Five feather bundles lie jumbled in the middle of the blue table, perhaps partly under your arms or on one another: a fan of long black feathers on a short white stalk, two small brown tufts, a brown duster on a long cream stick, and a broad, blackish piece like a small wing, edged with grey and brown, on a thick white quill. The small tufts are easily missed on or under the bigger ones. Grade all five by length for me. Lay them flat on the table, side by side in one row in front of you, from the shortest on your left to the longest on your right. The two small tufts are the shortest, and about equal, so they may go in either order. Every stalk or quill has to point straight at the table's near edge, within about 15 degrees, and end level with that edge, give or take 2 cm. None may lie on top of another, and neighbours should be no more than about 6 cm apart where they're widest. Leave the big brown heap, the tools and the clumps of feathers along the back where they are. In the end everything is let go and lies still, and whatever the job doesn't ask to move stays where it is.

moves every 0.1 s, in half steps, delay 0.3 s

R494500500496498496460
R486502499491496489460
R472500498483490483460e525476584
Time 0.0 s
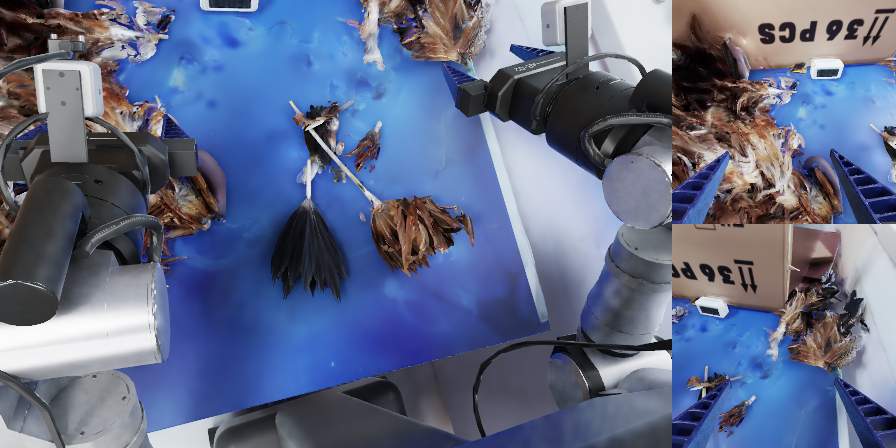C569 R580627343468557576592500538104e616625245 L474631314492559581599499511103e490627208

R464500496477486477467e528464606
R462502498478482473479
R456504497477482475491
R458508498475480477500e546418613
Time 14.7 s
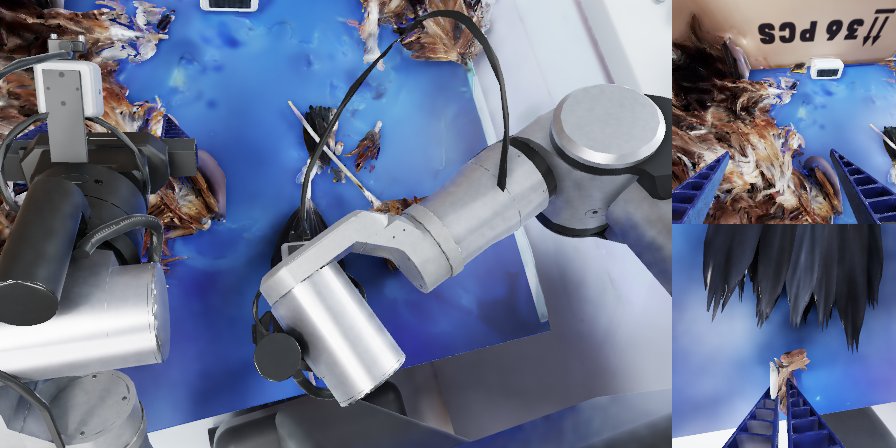C569 R532674256506600503599494511009e581586290 L474631314492559581599499511103e490627208

R500502498498500500529
R500502498500500500521
hold
hold
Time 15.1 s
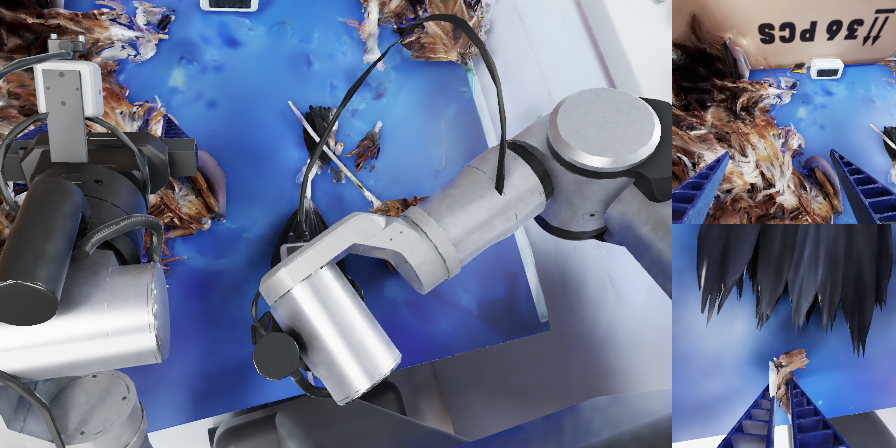C569 R532676256506600502599494511023e581587290 L474631314492559581599499511103e490627208

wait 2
R502480500
R500458500
R501422514500504500506
R505400524498510500506
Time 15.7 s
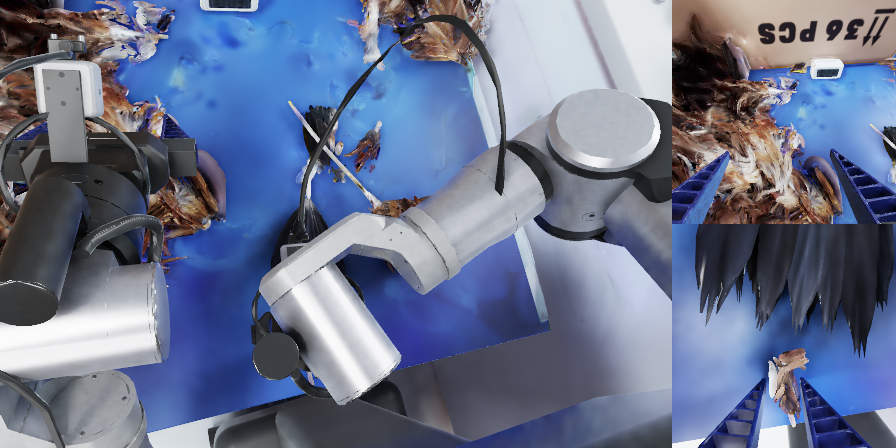C569 R533675255506600502599494511035e581586290 L474631314492559581599499511103e490627208

R506394542498518500500
R509396549498522500500
R513424559498524498500
R514452563496526498500
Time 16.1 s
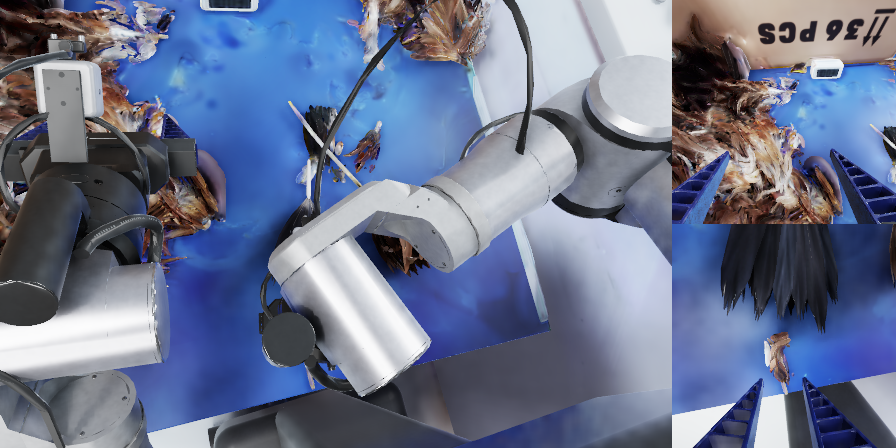C569 R534660258507600500600493506041e583579294 L474631314492559581599499511103e490627208

R513476547496520498500
R513490551498522498500
R519498559496528496500e535480512
R517498555496526496500e529478512
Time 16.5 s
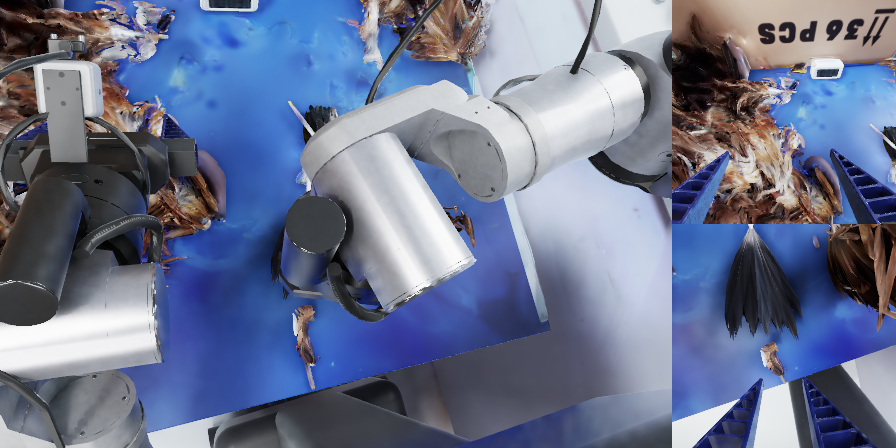C569 R537647268509600497599491491041e590572299 L474631314492559581599499511103e490627208

R517498555498524496500
R519500561496528496500
R517500555498526496500
R517500553496526494500
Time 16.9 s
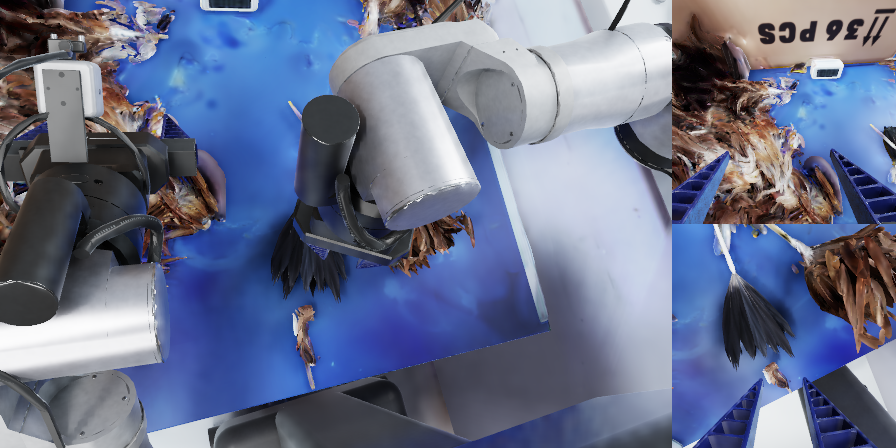C569 R540645280511599493595488473041e596569301 L474631314492559581599499511103e490627208

R519498561496528494500
R517498557498524494500
R517506553498524494500
R519512559496528494500e500492502
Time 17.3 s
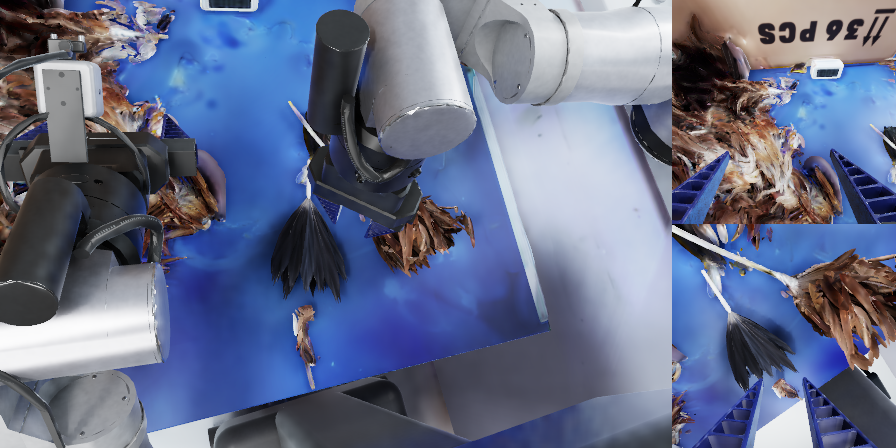C569 R543646289512599489590484458041e600568302 L474631314492559581599499511103e490627208

R517512549496524494500e498490502
R514524543500518494500
R510536535500514496500
R510538529498514496500
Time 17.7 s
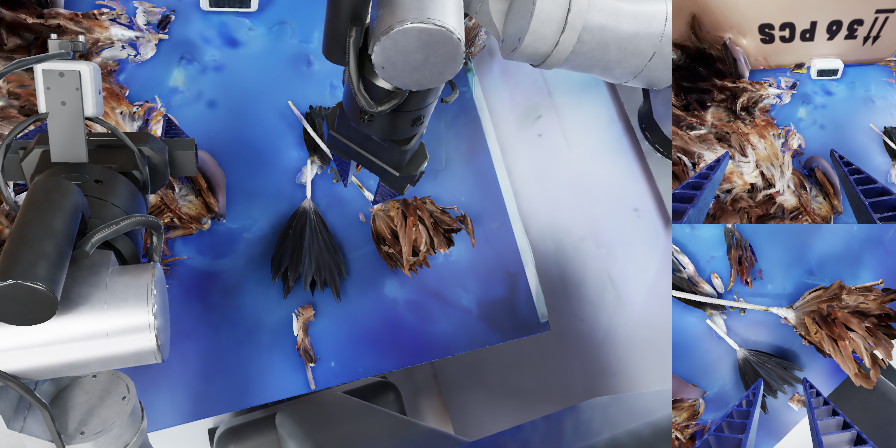C569 R547647302514598483578478441041e601568302 L474631314492559581599499511103e490627208

R509532525498512496500
R505526520500508498500
R503514512
R504510508500504500500
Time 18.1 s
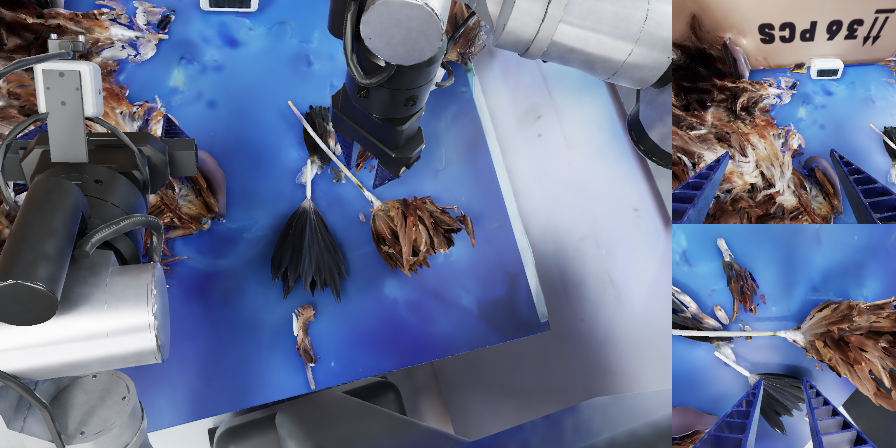C569 R549653308516597482571476434041e599569301 L474631314492559581599499511103e490627208

R502512508500504498500
R504514508
R502512508500504500500
R504512508
